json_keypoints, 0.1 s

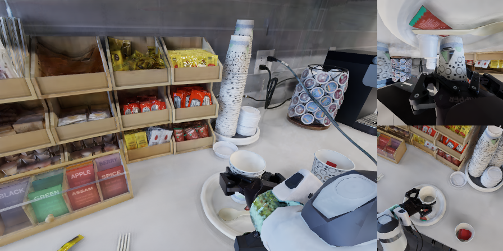R 542 252 84, 86 -40 -32, 42 91 0, 82. Camera 277 549 416, 79 -39 -48, -43 -90 2
{"arm": {"points": [438.6, 299.6, 122.8, 520.2, 205.6, 83.9, 563.2, 298.4, 84.4]}}

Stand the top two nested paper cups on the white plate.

{"arm": {"points": [436.8, 297.1, 122.6, 517.8, 202.8, 83.1, 561.2, 295.6, 83.2]}}
